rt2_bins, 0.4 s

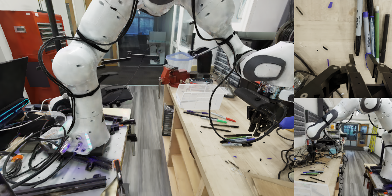R 677 -31 86, 1 0 -100, 0 100 0, 27. Camera 209 -485 469, 3 89 -45, 100 -2 2

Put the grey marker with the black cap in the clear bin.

0 128 128 128 128 128 128 177
